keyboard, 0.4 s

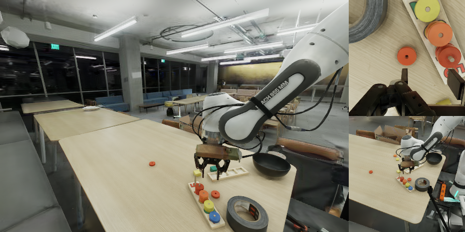R 148 392 507, 1 100 2, -97 0 22, 52. Camera 488, 0 25 97, 100 1 0

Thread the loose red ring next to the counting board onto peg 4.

> d11 f27 s1 e19 x1
